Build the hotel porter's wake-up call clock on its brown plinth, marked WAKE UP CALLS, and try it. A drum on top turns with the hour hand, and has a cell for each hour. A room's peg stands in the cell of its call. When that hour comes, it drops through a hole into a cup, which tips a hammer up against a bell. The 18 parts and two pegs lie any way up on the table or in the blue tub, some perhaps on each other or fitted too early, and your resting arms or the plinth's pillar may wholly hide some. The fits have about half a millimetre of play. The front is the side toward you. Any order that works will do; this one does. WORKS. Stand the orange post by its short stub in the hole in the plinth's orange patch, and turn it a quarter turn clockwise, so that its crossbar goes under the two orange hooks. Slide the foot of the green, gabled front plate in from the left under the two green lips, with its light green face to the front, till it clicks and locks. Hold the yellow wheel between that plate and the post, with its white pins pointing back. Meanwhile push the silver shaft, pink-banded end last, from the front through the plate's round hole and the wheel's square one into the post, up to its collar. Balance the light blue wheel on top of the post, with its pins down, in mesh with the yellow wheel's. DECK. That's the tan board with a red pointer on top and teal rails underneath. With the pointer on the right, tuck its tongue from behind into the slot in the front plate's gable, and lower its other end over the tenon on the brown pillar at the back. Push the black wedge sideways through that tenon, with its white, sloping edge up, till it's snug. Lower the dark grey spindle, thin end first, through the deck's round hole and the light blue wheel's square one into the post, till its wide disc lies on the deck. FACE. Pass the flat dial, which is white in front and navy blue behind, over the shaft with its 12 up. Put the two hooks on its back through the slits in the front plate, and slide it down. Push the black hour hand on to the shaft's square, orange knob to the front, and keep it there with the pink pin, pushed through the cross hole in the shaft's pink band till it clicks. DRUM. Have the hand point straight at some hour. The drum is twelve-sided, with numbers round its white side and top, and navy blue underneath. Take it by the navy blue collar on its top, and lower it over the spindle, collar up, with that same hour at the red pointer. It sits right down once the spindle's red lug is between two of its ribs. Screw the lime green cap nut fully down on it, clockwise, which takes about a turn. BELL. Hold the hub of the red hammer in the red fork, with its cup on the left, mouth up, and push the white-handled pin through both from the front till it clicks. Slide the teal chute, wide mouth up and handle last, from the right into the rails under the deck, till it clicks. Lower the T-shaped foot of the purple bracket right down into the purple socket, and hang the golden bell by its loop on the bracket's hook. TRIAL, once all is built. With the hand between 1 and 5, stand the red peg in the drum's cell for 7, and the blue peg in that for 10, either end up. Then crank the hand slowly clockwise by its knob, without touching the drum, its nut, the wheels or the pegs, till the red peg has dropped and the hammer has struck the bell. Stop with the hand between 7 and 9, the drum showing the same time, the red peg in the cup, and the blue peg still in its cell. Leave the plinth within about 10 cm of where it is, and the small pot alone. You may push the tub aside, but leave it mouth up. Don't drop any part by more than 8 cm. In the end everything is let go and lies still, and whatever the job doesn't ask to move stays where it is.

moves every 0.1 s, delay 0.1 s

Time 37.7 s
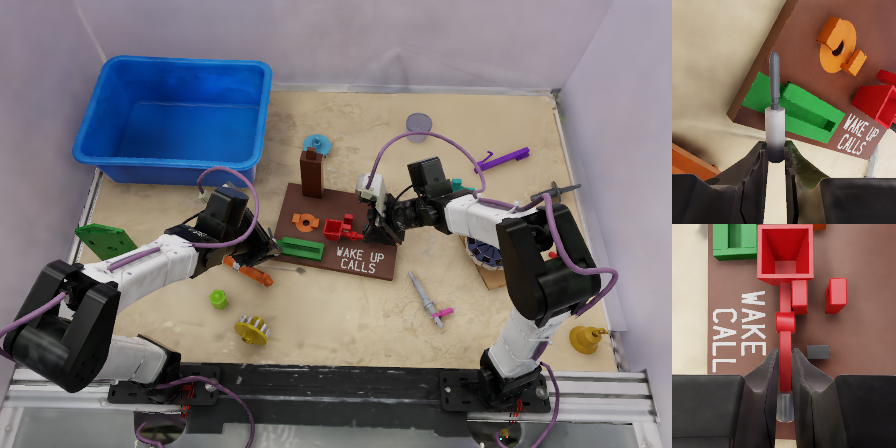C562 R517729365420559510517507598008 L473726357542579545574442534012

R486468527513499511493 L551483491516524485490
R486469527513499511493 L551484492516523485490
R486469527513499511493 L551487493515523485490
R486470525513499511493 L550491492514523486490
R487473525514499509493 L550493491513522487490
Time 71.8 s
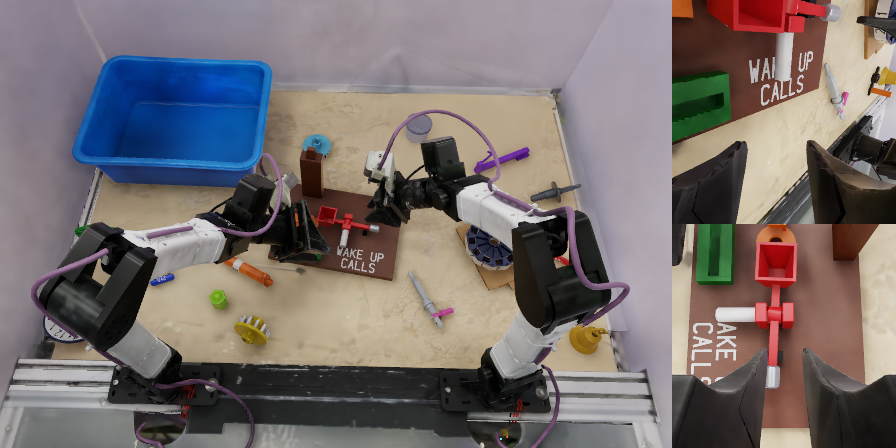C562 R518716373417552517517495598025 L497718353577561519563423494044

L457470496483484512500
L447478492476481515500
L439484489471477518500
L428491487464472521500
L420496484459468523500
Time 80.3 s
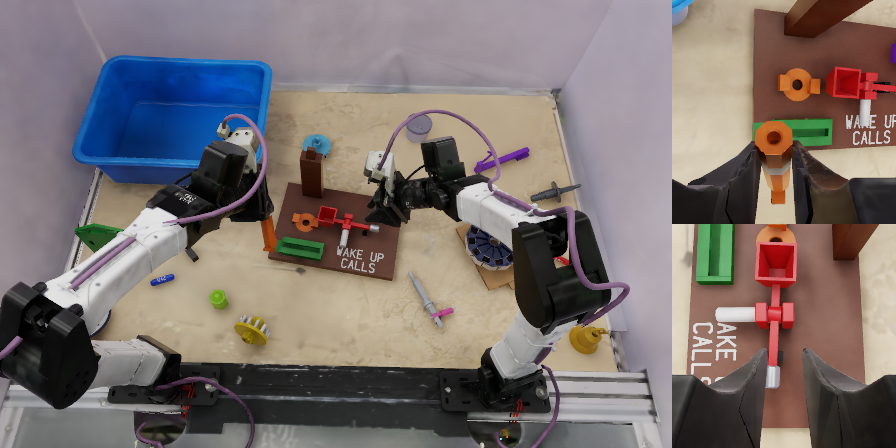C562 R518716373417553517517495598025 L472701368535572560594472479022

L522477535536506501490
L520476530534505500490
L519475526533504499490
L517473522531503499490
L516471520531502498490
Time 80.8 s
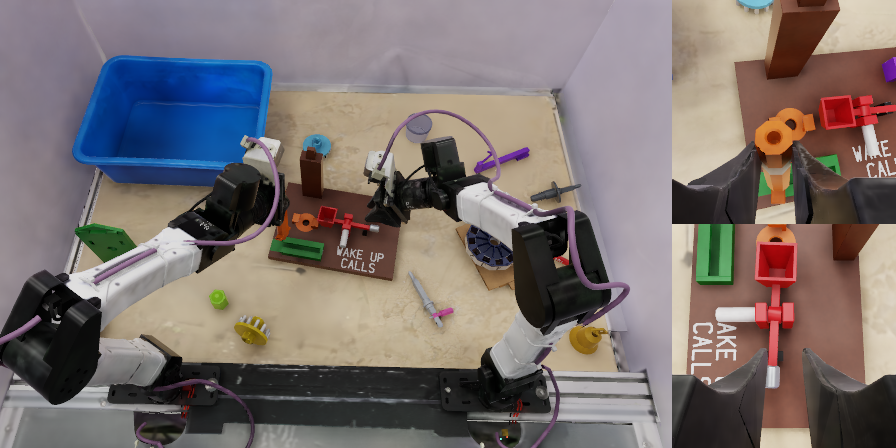C562 R518716373417553517517495598025 L479705372541555573591484462022

L515470517529501497490
L513470515528500497490
L511471513526500496490
L510471511525499496490
L509474510523499495490
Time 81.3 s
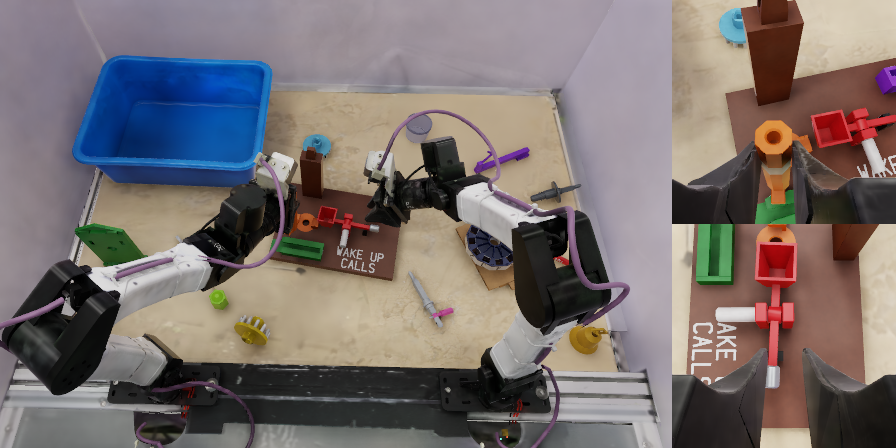C562 R518716373417553517517495598025 L484706373544542579588493454022

L509476509521498495490
L510480510518498495490
L510484512516497494490
L509487513513497494490
L507490512511497494490
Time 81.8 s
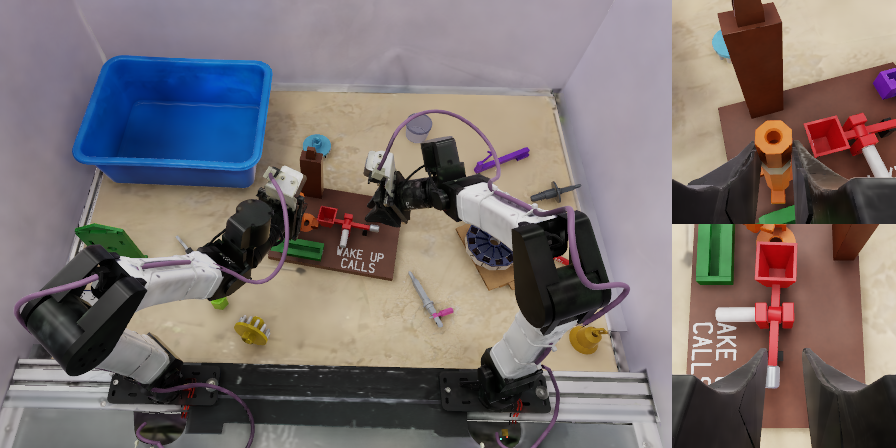C562 R518716373417553517517495598025 L488710373547532582587500451022

L505488510510497495490
L504488508508497495490
L502488506507497496490
L501488505506497497490
L500489504506497497490
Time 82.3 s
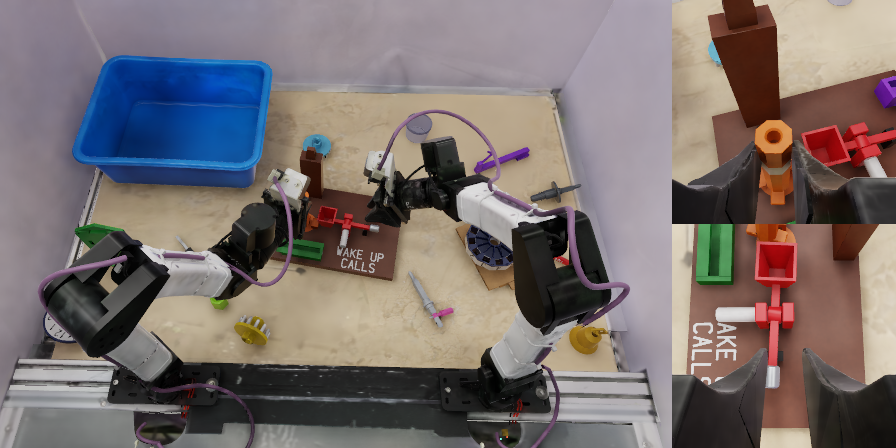C562 R518716373417553517517495598025 L489711375547529584587500451022

L500489504505498497490
L500489503505498497490
L499489503505498498490
L499489503505498498490
L500489503505498498490
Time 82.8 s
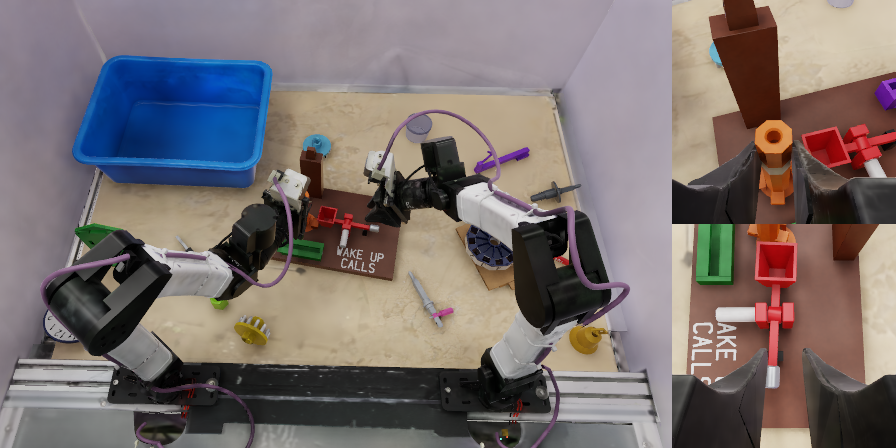C562 R518716373417553517517495598025 L490711375546528584588500452022

L500490503504499498490
L501492502503499498490
L500496501
hold
hold
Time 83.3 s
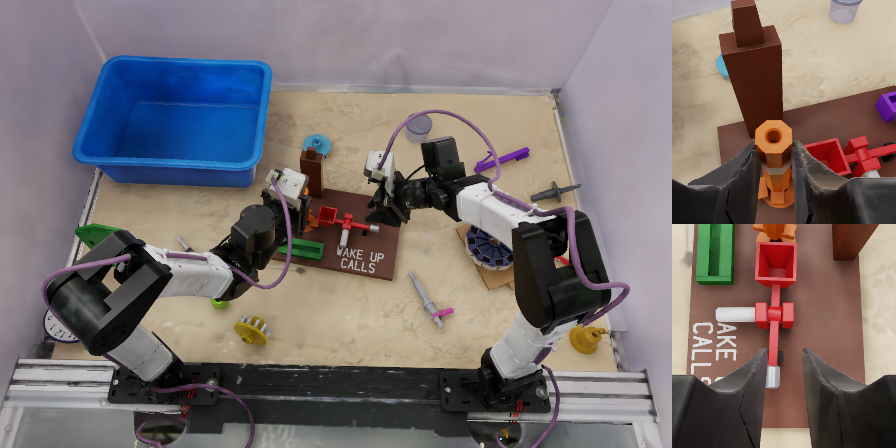C562 R518716373417553517517495598025 L490709376545523586588500453022

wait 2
L501503499
L501505499500501499490
L501508499
L501510500
L502510501
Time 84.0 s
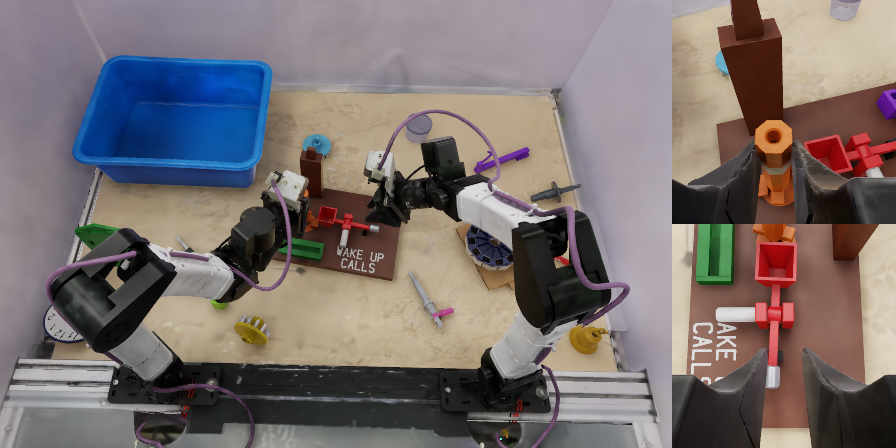C562 R518716373417553517517495598025 L489711376545523586588500453022

L502509501
L501509501
L500508501
L499504501
L499502501
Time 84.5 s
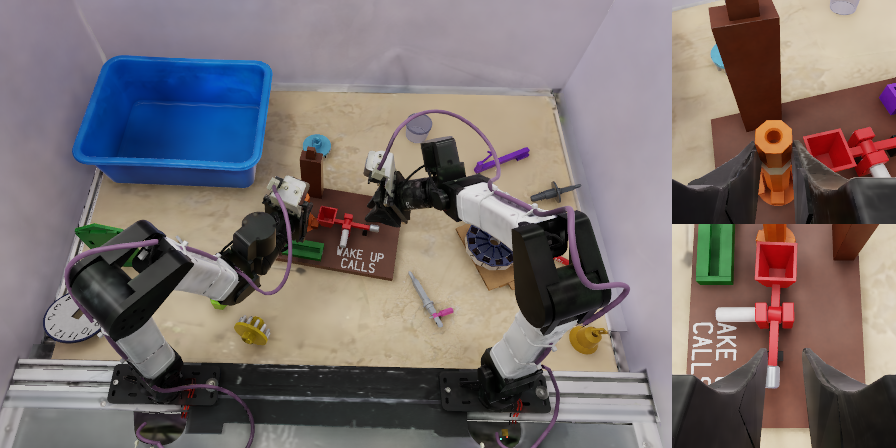C562 R518716373417553517517495598025 L490714376546522586588500453022

L499501501
L499502501
L499502501
L499502501
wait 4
L502501499500502500490
L503501498500505500490
L504501497500509501490
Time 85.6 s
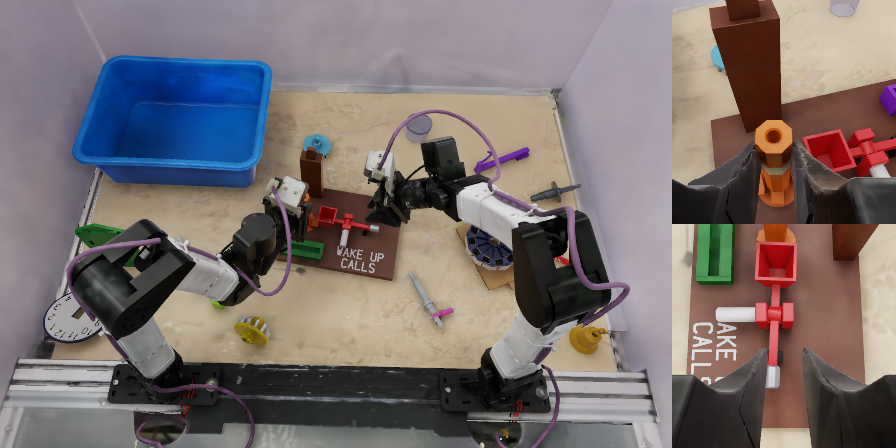C562 R518716373417553517517495598025 L490714376546521586588500453022

L505501497500512501490
L505501496500515501490
L505501495500516501490
L506502495499517501490
L506502494499517501490
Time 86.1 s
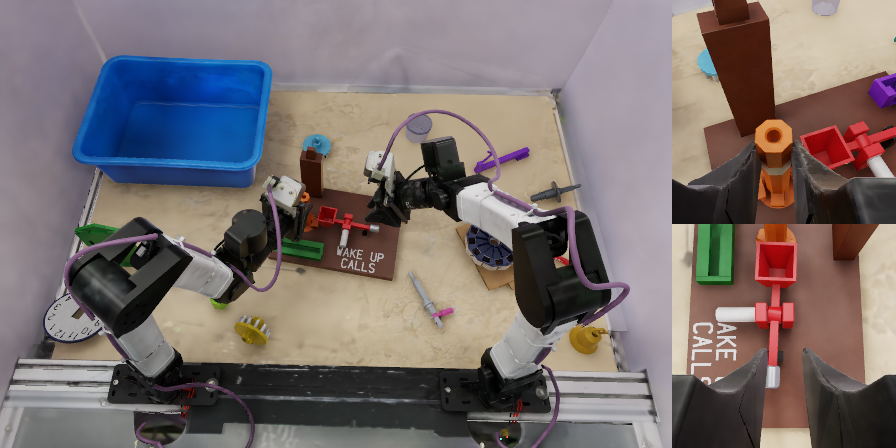C562 R518716373417553517517495598025 L490714376556520581582500443022

L505502494499517502490
L505502494499518502490
L505502494499517502490
L505502494499517502490
L505503494499517502490
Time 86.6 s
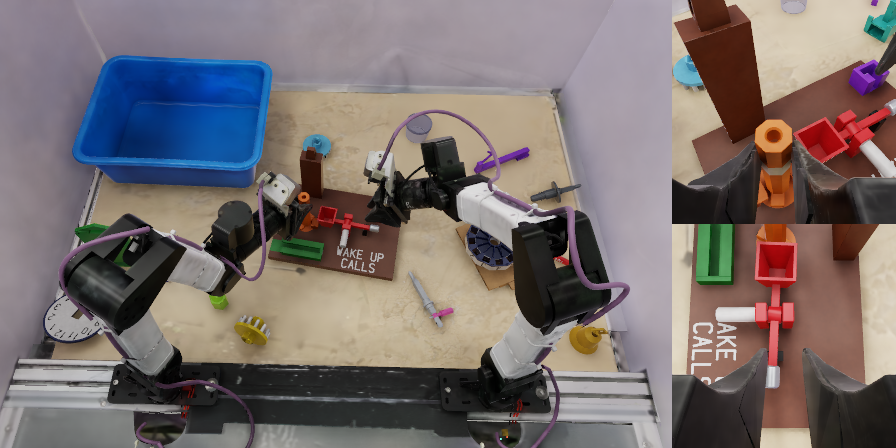C562 R518716373417553517517495598025 L490714375568520571572500431022

L505503495499517502490
L505503495498517502490
L504503495498518502490
L504503495497518502490
L504504495497518502490
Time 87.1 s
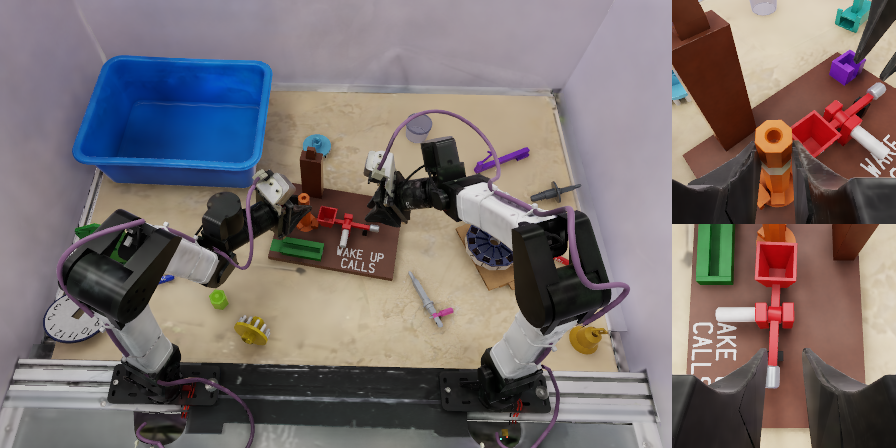C562 R518716373417553517517496598025 L489714374580519557558502419022

L504504495497518502490
L503504495497518502490
L503504495497518502490
L503504494497519502490
L502504494497519502490
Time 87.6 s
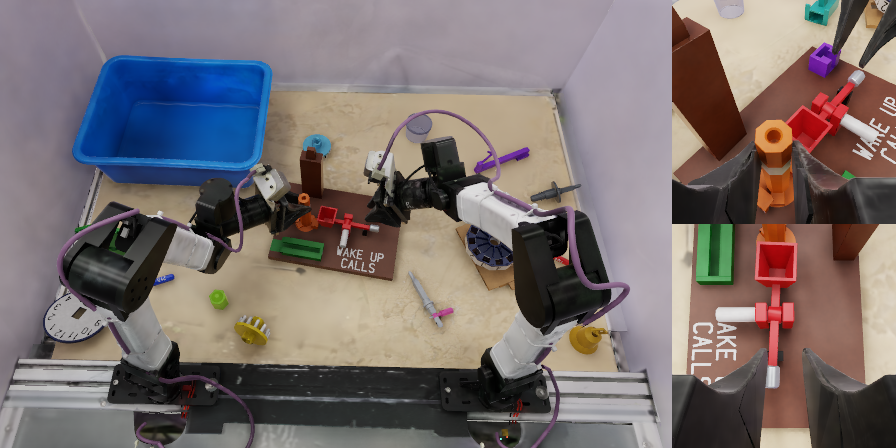C562 R518716373417553517517496598025 L489714373589520542542502409022

L502504493497520502490
L501504493496520502490
L501505493496520502490
L501504494496520502490
L500504494496519502490
